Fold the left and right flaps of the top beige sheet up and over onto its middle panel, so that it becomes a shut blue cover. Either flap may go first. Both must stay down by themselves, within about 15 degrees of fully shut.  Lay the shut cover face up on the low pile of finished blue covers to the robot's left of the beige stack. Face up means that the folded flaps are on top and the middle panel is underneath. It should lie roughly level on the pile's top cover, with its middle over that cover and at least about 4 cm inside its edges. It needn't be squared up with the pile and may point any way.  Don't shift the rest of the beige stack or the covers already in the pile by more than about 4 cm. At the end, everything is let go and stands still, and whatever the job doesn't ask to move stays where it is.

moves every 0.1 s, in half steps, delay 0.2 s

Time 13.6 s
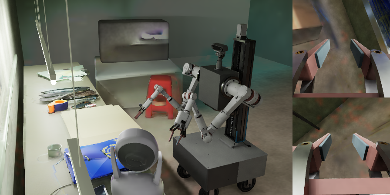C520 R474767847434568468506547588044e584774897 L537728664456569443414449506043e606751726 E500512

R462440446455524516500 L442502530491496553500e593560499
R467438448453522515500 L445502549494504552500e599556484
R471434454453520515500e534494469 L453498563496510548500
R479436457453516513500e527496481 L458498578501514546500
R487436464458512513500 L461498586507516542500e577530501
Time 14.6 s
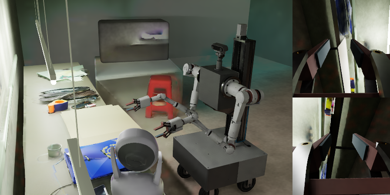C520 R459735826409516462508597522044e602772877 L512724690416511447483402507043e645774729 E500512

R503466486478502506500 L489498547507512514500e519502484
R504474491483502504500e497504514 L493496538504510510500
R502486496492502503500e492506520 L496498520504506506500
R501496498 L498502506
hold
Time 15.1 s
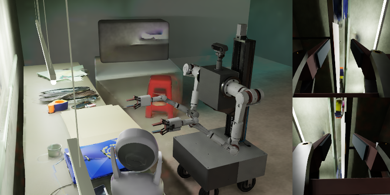C520 R459725822407501464502600499044e605771876 L508722704409500460500400501043e653775729 E500512

hold
hold
hold
R496502490500498500484 L496504494500498500484
R491504479500496500484 L492510488500498500484
R485508468500496500489 L483516482500500500489
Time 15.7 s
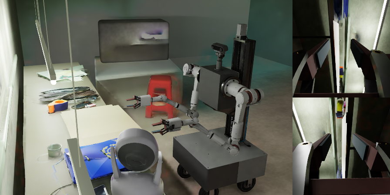C520 R459724822407500464500600499042e604772877 L508723705408500460500400500041e653775729 E500512

R480510459500496500500 L477518478e491494470
R470510457500496500500e453500509 L467512474e478492469
R461506458500496500500e442500511 L460504475
R456500469 L461500480
R456498476 L462498482
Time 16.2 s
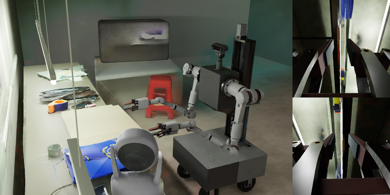C520 R455727813408501460501600499028e598772877 L503727701408500460500400500027e651775725 E500512

R462498482 L469498485
R470496488 L479496489
R485496494e477498508 L490496494
R496498498e487500510 L496498498
hold
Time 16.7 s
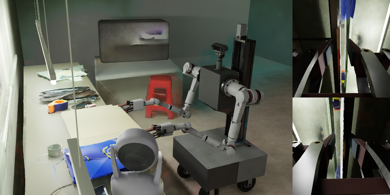C520 R445728807409500459501600499028e588770875 L494727696408500460500400500027e644773722 E500512

hold
hold
L500498500500498500472
L500498500500498500472
L500498500500500500483
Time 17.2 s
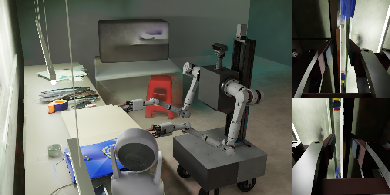C520 R444728807409500460501600499028e586770876 L494727696408500460500400500027e644772722 E500512

hold
hold
hold
L500490500489500495499
L500480500480500490499
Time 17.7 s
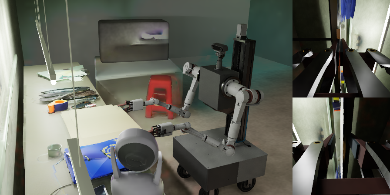C520 R444728807409500460501600499028e586770876 L494727696409500460500400500001e643772722 E500512

L498470504471500486499
L498464506465500486499
L495458511457500483499
L492454514451500478499
L489448521445502475499
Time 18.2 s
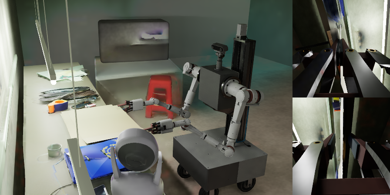C520 R444728807409500460501600499028e586770876 L494721697409500459489403524001e639769714 E500512

L486446529440502473499
L482448538434500471499
L479450546432502470499
L476458553429502469499
L474464558427500468499
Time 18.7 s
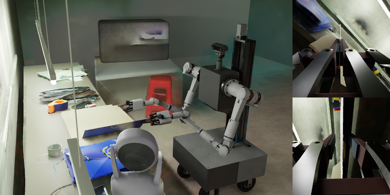C520 R444728807409500460501600499028e586770876 L490708704409500459468436570001e625759701 E500512

L469476565425500467499e439458507
L468486567423502466499e446468526
L470500568426502465499
L471508566427500466499
L472518562429500469499e469486535
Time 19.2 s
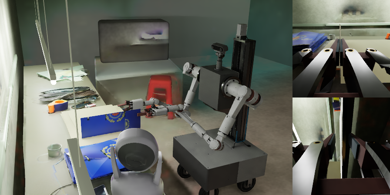C520 R444728807408500460501600499028e586770876 L483703720409500459459509591001e610748698 E500512

L475526557430500469499e482502544
L479540547437500470499
L481540542440500471499
L486538533445500475499e496506524
L489538528451500478499e509522532
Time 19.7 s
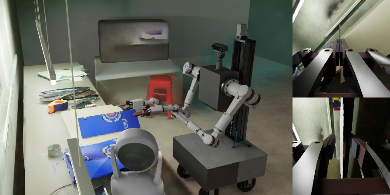C520 R444728807408500460501600499028e586770876 L477711734409500458471573562001e602743704 E500512

L492542519459500479499
L494534515464500483499
L496526509471500486499e513520521
L497522507477500488499e523532529
L499518502490500494499
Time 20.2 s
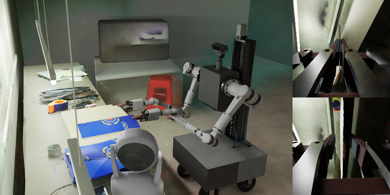C520 R444728807408500460501600499028e586770876 L474720740409500458488596526001e601744708 E500512

L500504500
hold
hold
hold
R500498500500500500472 L500500500500500500514
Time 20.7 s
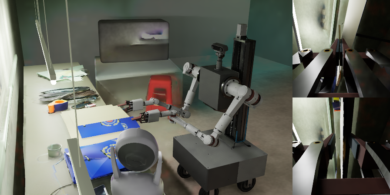C520 R444728807408500460501600499028e586770876 L474723740409500458492598518001e604747711 E500512

R500498500500500500472 L500500500500500500508
R500498500500500500483 L500498500500500500506
hold
hold
hold
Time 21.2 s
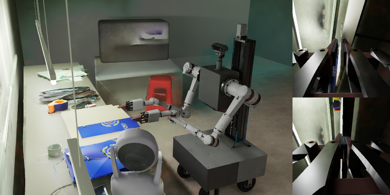C520 R444728807408500460500600500002e586770876 L474723740409500458492598519009e604747711 E500512

L507500503
L517500507
R500490500509500504499 L525500512e529536534
R500480500520500508499 L531498515e540546544
R502468496531500513499e462500524 L539504516
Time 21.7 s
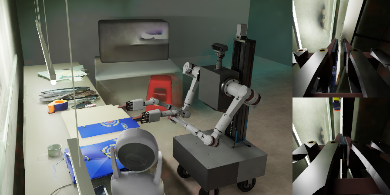C520 R444728807408500460501600500002e586770876 L475723741409500459492598519009e604748711 E500512

R502462494536500517499e455498527 L543504516
R505454489543500522499 L548504504496500498500e548540524
R506450485549500522499 L551504493491500496500e560546522
R510446476557498525499 L546512471490500494500
R512442470562498528499 L537506461490502494500
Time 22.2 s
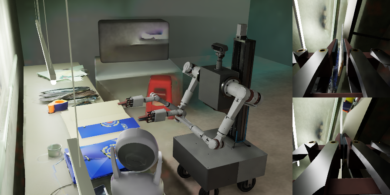C520 R445719806408501460487594532002e576770881 L487723743409500459493599515009e616758718 E500512

R518444462565500531499 L530506454487502495500e551526486
R521446453569500532499 L524504456487500495500e556530501
R525456443573500532499 L523510460490498494500
R528460438574500535499 L518504466491500496500
R530472432576498535499 L513502473493502497500e533516503
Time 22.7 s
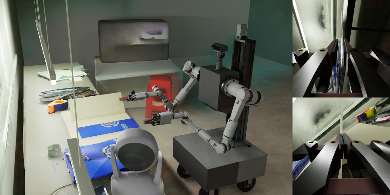C520 R450705796409501460466553578002e559764883 L496725734409500459498600505009e628765716 E500512

R529484428577498534499 L511502479494502498500e534518518
R529498428576500535499e458464476 L508506486
R531508429576500535499e467466476 L502502496
R532522433573498532499 Le508508527
R527526440570498531499 Le512510535
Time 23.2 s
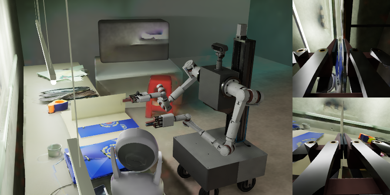C520 R457702778408501460461476589002e544754879 L498726729408500460500600500009e634768715 E500512

R523534449566500529499
R520540456562500528499e494488483
R516542466557500525499e503498488
R512542470551500523499 Le509506530
R509538478546500521499 Le511508531
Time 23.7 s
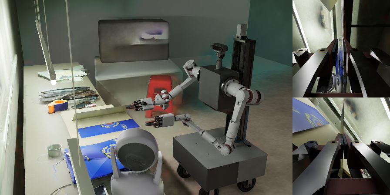C520 R463711764408501460475420555002e539749875 L498726729408500460500600500009e636769718 E500512

R508534486540500518499
R505528489531498513499e515512500
R503524493524498510499e523518496
R503516499513500505499
R501504498
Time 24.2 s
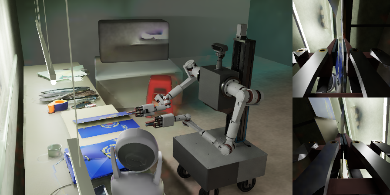C520 R465720760408500460490403522002e539748875 L498726729408500460500600500009e637770721 E500512

hold
hold
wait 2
R500498500500500500514 L500498500500500500540
R500498500500500500509 L500498500500500500540
R500500500500500500507 L500500500500500500540
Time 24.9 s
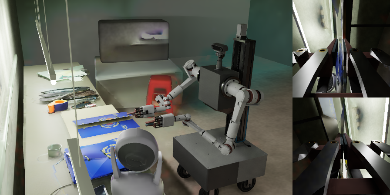C520 R465721760408500460491402519002e540750875 L498726728408500460500600500015e637770721 E500512

L500500500500500500522
L500498500500500500510
hold
hold
hold
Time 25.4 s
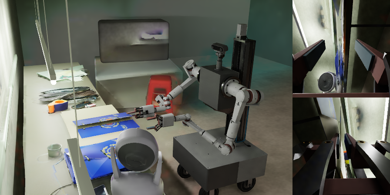C520 R465721759408500460491402519011e540750875 L498726729408500460500600499060e637770721 E500512

hold
R514498508
R529498514
R544500524
R555502535e530530521
R537502558506500502500e518530546 L495498511
R515502580509500504500 L488500523e488498530
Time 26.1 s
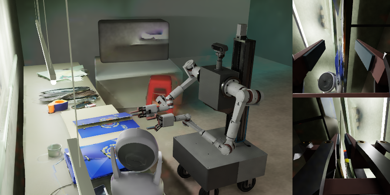C520 R472721763408500460492402519011e542752878 L498726728408500460500600499060e637770722 E500512

R487500594511500505500 L480500539501498498500e479494541
R471502596511498505500 L475500550
R463500595513498505500 L468496562
R462500592513500505500 L464500567
R465498581510500506500 L458500571499498502500
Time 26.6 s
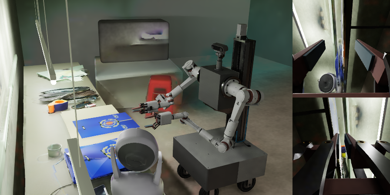C520 R472722784409501459495401509011e541756897 L494726737409500459501600500060e632769730 E500512

R468500571508500506500 L451498571
R475500557507500503500 L439498548e437462517
R481500542 L430496523e431456495
R489498521 L435492499
R497498507 L442496483
